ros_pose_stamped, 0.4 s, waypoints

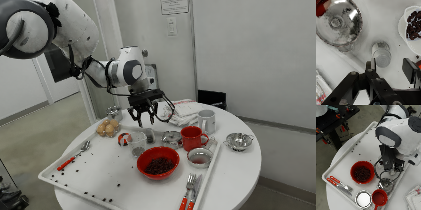R 724 22 114, 1 -3 -100, -75 66 -3, 43. Camera 120 -516 576, 72 55 -43, 54 -83 -14
pose: {position: {x: 0.7238, y: 0.0219, z: 0.1137}, orientation: {x: 0.414, y: -0.910, z: 0.017, w: 0.002}}
gripper: {position: 0.0426}

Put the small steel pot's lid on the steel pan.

pose: {position: {x: 0.7571, y: -0.0893, z: 0.1216}, orientation: {x: 0.422, y: -0.907, z: -0.002, w: 0.002}}
gripper: {position: 0.0433}
